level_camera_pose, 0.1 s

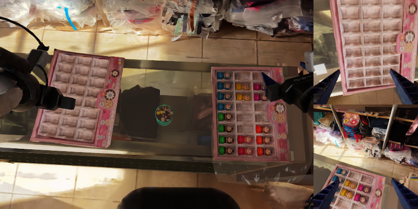R 308 698 288, -24 59 77, 96 3 28, 103. L -286 769 226, 11 97 19, 98 -8 -19, 103. Camera 855, -1 96 27, 100 1 0
R577675322476559577596503528103 L429692306511597519598492481103

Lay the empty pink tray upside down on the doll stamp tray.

L434694309505598518599498483103
